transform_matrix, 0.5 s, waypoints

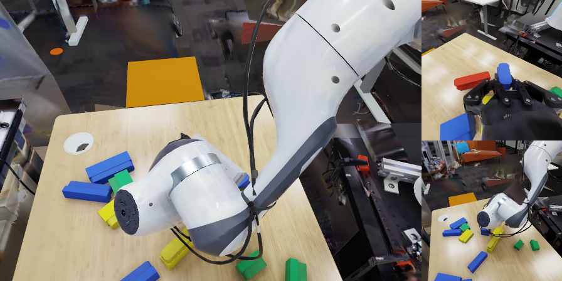R 510 -24 103, -56 -53 -64, -69 72 1, 32. Camera 574 349 717, 0 -65 -76, -100 -1 1
matrix: -0.458 -0.691 -0.559 0.510 -0.447 0.723 -0.527 -0.024 0.768 0.008 -0.640 0.103; gripper: 0.032

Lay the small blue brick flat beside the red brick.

matrix: -0.399 -0.724 -0.563 0.515 -0.422 0.690 -0.588 -0.032 0.814 0.003 -0.581 0.091; gripper: 0.000
